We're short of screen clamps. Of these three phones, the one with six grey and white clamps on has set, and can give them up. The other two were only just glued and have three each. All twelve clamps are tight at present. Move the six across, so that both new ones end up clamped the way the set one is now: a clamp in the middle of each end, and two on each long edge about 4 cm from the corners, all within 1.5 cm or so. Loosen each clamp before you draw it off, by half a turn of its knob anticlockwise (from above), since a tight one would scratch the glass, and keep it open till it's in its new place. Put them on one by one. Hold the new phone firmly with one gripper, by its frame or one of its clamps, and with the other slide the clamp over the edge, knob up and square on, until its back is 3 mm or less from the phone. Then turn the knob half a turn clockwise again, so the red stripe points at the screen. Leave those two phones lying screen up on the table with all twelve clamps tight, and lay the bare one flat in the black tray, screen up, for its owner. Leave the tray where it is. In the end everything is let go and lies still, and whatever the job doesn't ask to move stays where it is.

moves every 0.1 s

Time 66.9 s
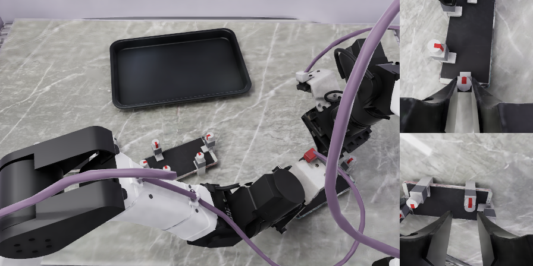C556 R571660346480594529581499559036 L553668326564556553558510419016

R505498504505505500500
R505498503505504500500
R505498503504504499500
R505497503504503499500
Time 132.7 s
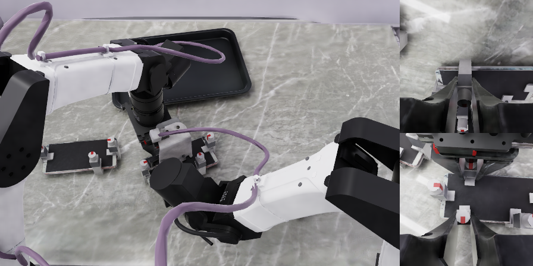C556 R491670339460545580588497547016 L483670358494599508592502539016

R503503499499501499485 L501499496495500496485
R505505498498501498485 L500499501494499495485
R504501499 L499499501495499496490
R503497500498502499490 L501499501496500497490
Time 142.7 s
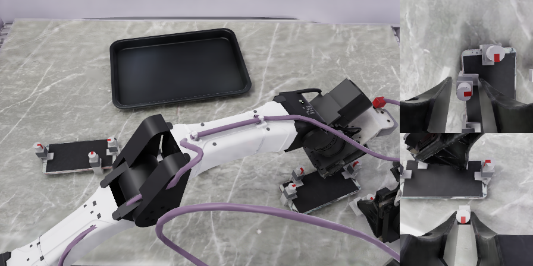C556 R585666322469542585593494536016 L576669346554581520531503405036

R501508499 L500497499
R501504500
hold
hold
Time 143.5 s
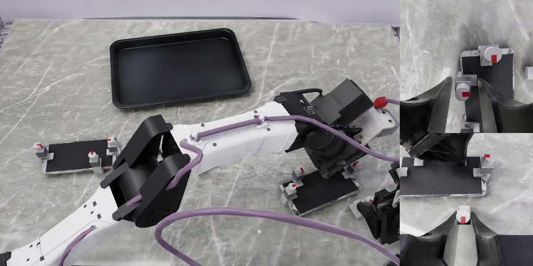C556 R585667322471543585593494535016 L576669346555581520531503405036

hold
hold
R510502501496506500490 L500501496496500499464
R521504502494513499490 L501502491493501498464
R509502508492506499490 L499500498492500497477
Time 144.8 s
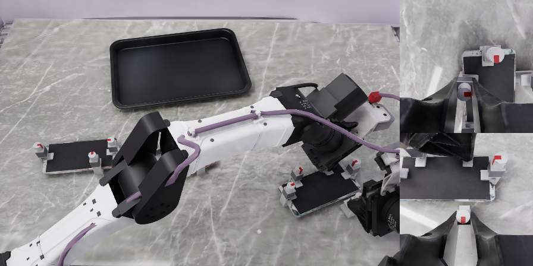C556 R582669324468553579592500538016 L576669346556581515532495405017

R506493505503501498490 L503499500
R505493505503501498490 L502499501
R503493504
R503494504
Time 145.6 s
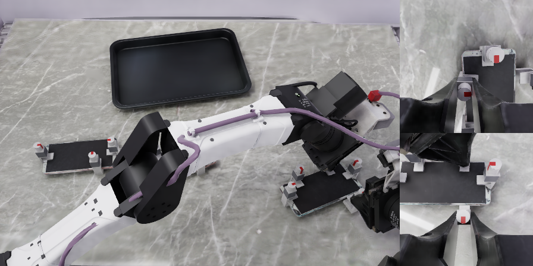C556 R583668325469551580593497538016 L576668346557581513531493405018

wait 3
R501499505499502500490
R503497511499504499490
R501496514499504499490
R499497516500503499490
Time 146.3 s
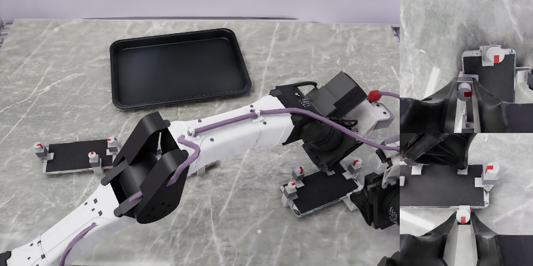C556 R583667327470552580593497537016 L576669346557581513531493405018

R499498516
R499498516
R498498515502502500490
R497498514 L501500498
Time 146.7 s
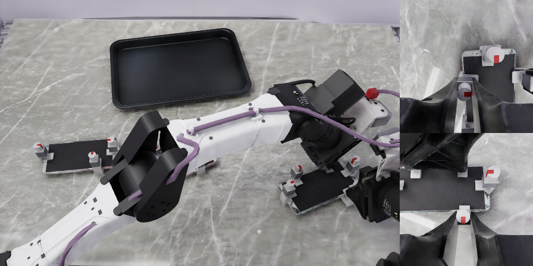C556 R582668329471554579593498536016 L576669348557581513532493406018

R496498513503499500490 L502500498
R494498511503498500490 L501500498
R495501507503498501490 L501499502503500500490
R496503503504498501490 L502499505505499500490
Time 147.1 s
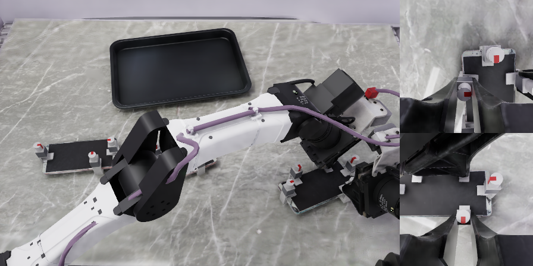C556 R581668331469554578593498538016 L575669348557581514533493406018

R495503500505497503490 L501501504507499501490
R492504498506496504490 L501502501509499502490
R497505496508498504490 L501504498508500503490
R501507494509500503490 L500506494508501504490
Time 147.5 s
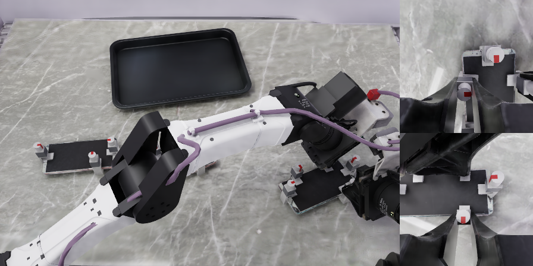C556 R581669331469551580593499537016 L576669348556581517534497406018

R501505496508500502490 L500506495506501503490
R498504498505498501490 L499505497504501502490
R494503499502496501490 L499505497503501502490
R494502500502496501490 L498505497502501502490
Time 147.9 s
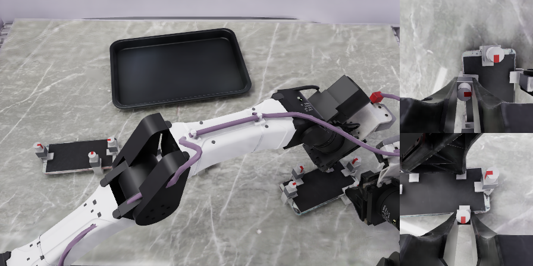C556 R582670330471546584594497534016 L576669348555581520534501406018

R494502500502496501490 L498505497502501502490
R495502500502497501490 L498505497
R495501500502497501490 L498505497
R496501500502497501490 L498505497
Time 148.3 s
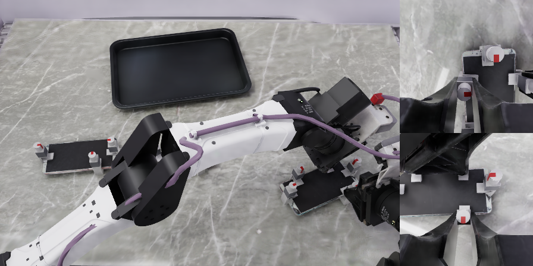C556 R582670330469545584593497536016 L576669348555581522534502406018

R497501500 L498505498
L498505498
L498505498
L498504498
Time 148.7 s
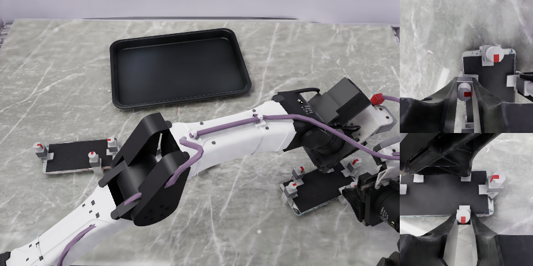C556 R581670330468544584593497537016 L576669347555580522533503406018

L498505498
L498505498
L498505498
L498504498
L498504498
L498504498
L498504498
R501497503495499498490 L498501499494501499490
R501494507491498496490 L498498499490501497490
R504492509492499496490 L498498499490501497490
R507491510496502495490 L498498499491501497490
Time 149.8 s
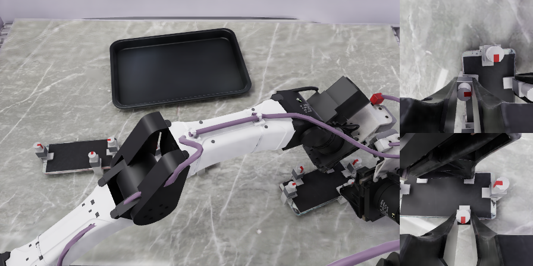C556 R580670331464550579591501541016 L576669347556580519532500405018

R509492510500504495490 L499498499492500498490
R507493511502504495490 L498498500493500498490
R502494511501502496490 L498498500493499499490
R500494512501501497490 L499498501494499499490
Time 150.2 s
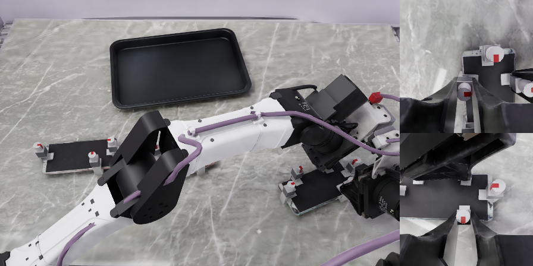C556 R580670332465551579591499541016 L576669348556581518532499405018

R500495509 L500498502496499499490
R502497506502502499490 L502497505499498498490
R502497503503501500490 L504499500502499499490
R501497502504500501490 L505501498505499500490
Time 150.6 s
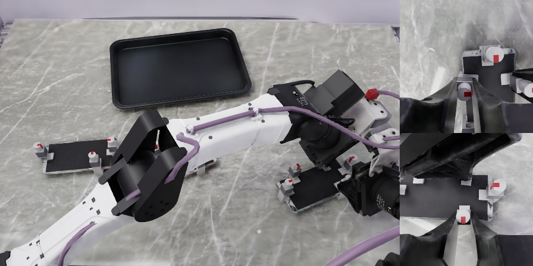C556 R579670333464550579591499542016 L575669349556581517532497405018

R504500499505502501490 L505503496506499501490
R508503496506504501490 L505504493506500502490
R507502497505504500490 L505505493506500502490
R504502498502502500490 L504504494505500501490
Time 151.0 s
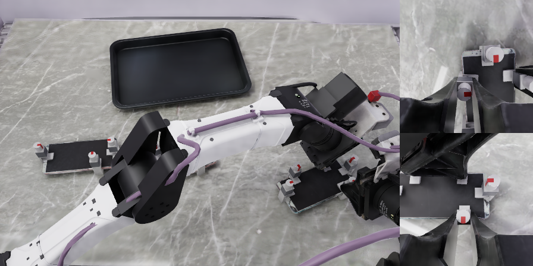C556 R581670333466544583592498539016 L575669348555582519533500406018

R501501499 L504504494504500500490
R501502499 L504504494
L504504494
R502501499 L504504494
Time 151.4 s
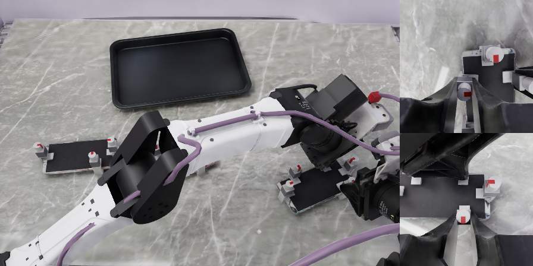C556 R581670333465544583592498540016 L575669348555581520533501406018

R502502499 L504504495
R502502499 L504504495
R502502499 L504504495
R502502499 L503504496
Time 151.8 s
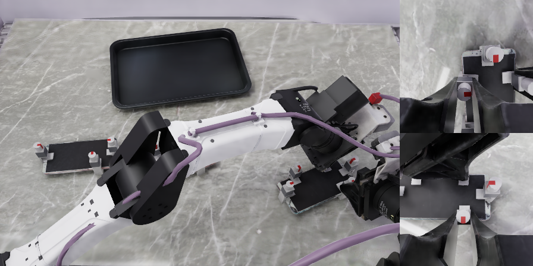C556 R581670333465544583592498540016 L575669348555581522533503406018

R502501499 L503504496
R502501499 L503504496
R502501499 L503504496
R502501499 L503504496
R502501499 L502504497
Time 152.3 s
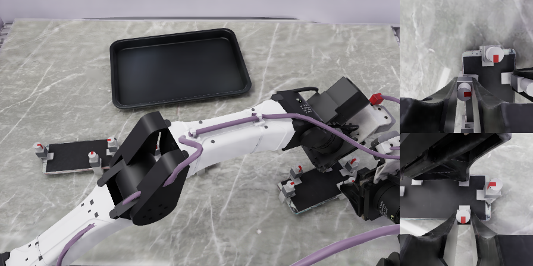C556 R581670333465544583592498540016 L576669348555581522533503406018

R501501499 L501504497
L501504497
L501504497
L501504498
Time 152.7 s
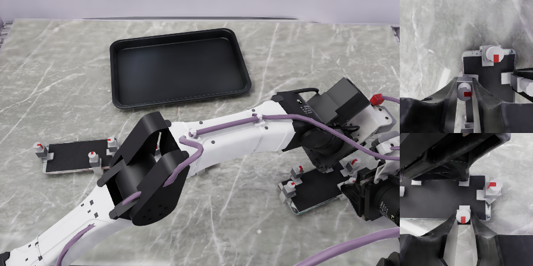C556 R581670333465544583592498540016 L576669348555580522533503406018

L500504498
L500504498
L500504498
L500504498
L500504498
L500504498
L500504498
L500503498
L500503499
R501501500500500500521 L500503499
R500500500500500500521 L500501500
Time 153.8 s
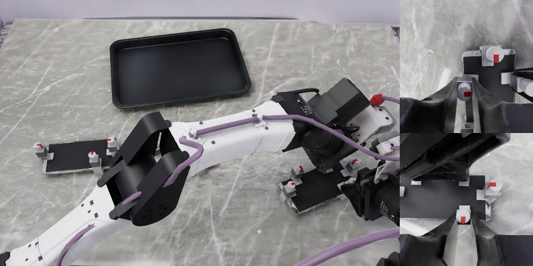C556 R581670332466545583592498539025 L576669347555580522533504406018

R500500500500500500520 L500501500500500500519
R497498501 L499501501500500500519
R497497501 L498501502500500500518
R497497501 L498497508
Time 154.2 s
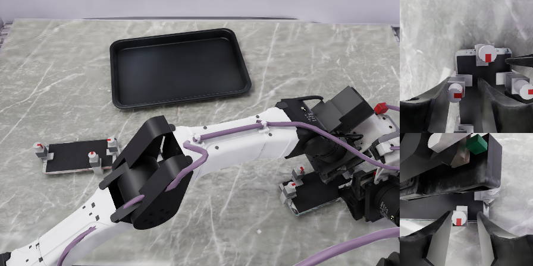C556 R582671332468547582593498537036 L577671344555581521531503405035

R497497501 L496495512
R497497501 L496495512
R497497501 L496495511
R496499499501498501500 L496495511
R496501497500497501500 L497495509
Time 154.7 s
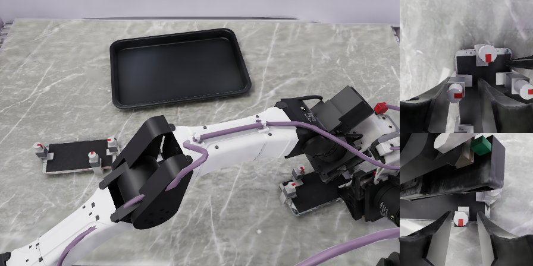C556 R581671332466546582592498539036 L577671344555581520531503405035

R490507487495495503500 L496494506
R485513476490492505500 L495493505501498501500
R489505469490493503500 L492481504502498500500
R497494467492495501500 L490468504502498499500
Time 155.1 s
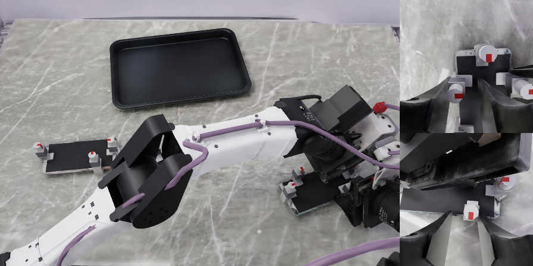C556 R580671328463548579591501542037 L577671344556581519530502405035

R509475469491501497500 L481453500503498497500
R519463472489506493500 L474438497504498495500
R518447478485502485500 L454432487504498495500
R515441481482497478500 L444427482505498493500
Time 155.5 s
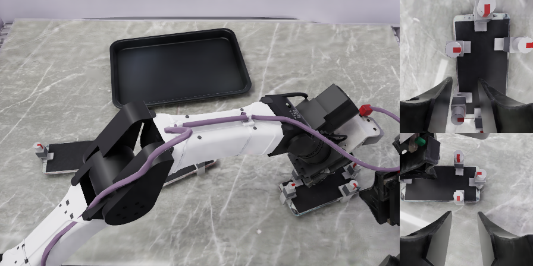C556 R586654325472553580593492537037 L564667339550585517531501405036

R506447486477485471500 L434431476505498493500
R502456489473477467500 L431436473505498492500
R499478499470469464500 L428446470505498494500
R499492508470465462500 L422457467503498497500
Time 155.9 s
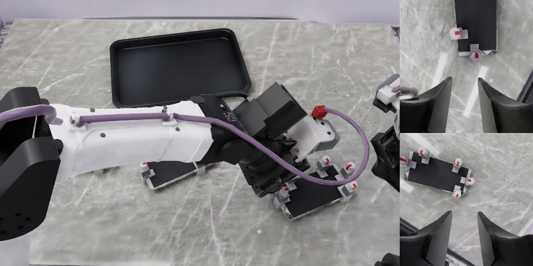C556 R583636328469574559573479565037 L538654327550585517531501405036

R499521513471464466500 L425457469503497497500
R500540514473465469500 L427455470504497496500
R504554503475471476500 L442452478505497493500
R505556496476476482500 L455453484506496491500
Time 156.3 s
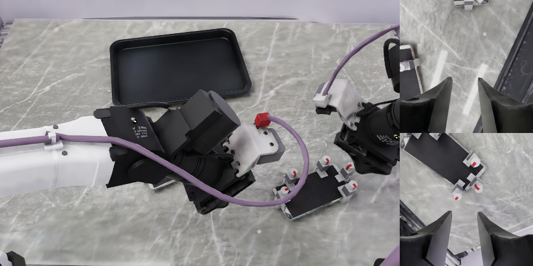C556 R579645334473593527544487589037 L518644318552583519532501405036

R506540493484484488500 L491466503505496493500
R507528492489490491500 L518483516503496496500
R507514493495494493500 L546500530501496500500
R507506495498495495500 L565504539501496500500
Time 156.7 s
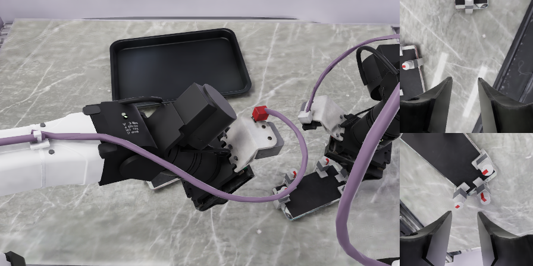C556 R579654335477597512533496594037 L520642319553583519532501405036

R506505493497496495500 L571497542503496497500
R506505492496497496500 L569488540505497494500
R506505491496498496500 L551480531505497492500
R506505492496498496500 L534477522505497492500
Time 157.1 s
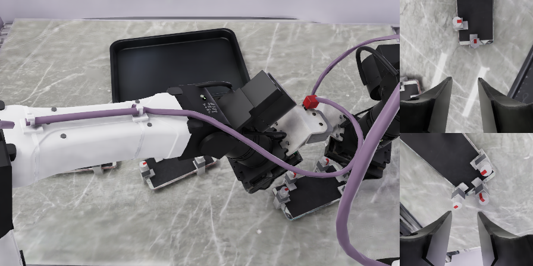C556 R579655335478597512532495595037 L536647327552584518532501405036

R506505492496498496500 L518477514505497493500
R504503493497498497500 L513478511505497494500
R503502494497499498500 L511479511505497494500
R501501495 L511479511504497494500
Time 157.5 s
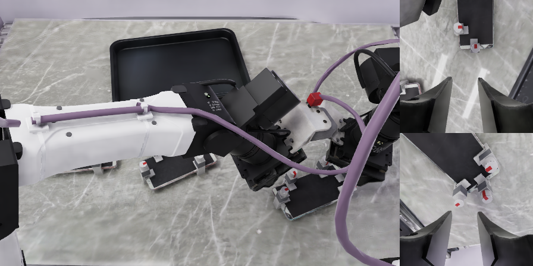C556 R581656334481598509530497595037 L538646328552583519532501405036

R500500497 L511479511504497494500
L511479510504497494500
L510481509504497495500
L506489506503498497500
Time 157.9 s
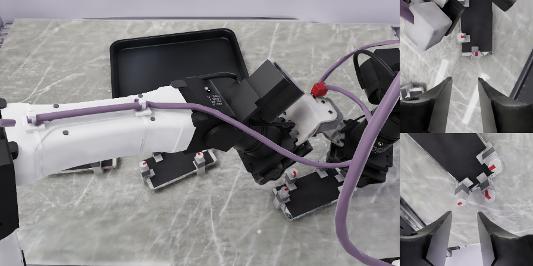C556 R581656333481598508530498595037 L541642330556580522534502406036

L502495504
hold
hold
hold
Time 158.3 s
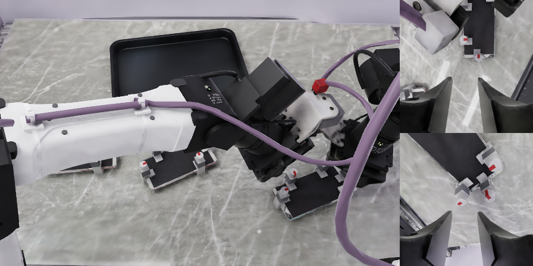C556 R581656333481598508530498595037 L541641331556580523535503406036

hold
R496499510506506503500
R493498519511512506500
R490497519519522513500
R489494517526530520500
R488491505532535530500
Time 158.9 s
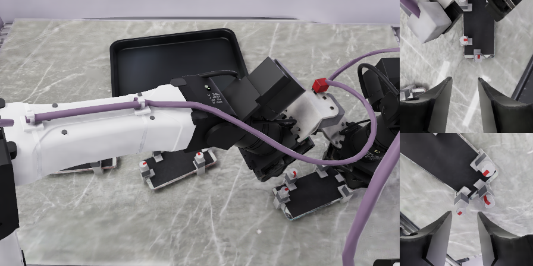C556 R579658332476594523547490588037 L541641331556580523535503406036

R488488501536537538500
R489490497536534542500 L503502500
R490492496536530544500 L506503502500501499500
R501495501532527536500 L518514507499501501500
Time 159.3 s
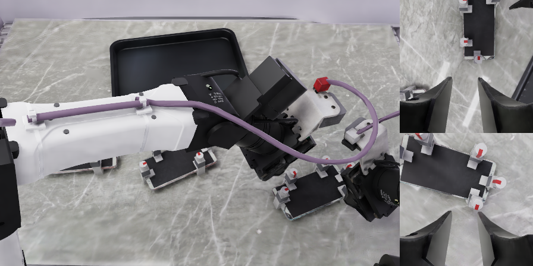C556 R579662325466574559577486562037 L542641331556579524535503406036

R511497504529525529500 L529526513499501502500
R509494508521516519500 L547540520498502504500
R505492508515508513500 L554551524497502505500
R498488509511500507500 L556546525498502503500
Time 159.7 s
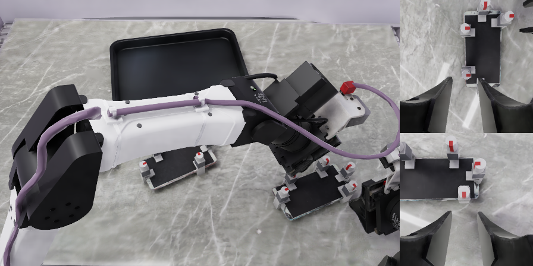C556 R583666324472552581593495536037 L558652339555581523535503406036

R497487509509498504500 L550539522499502502500
R499489508507498502500 L532523512
R500490508506498501500 L518509505500502501500
R500491507506499500500 L504503498
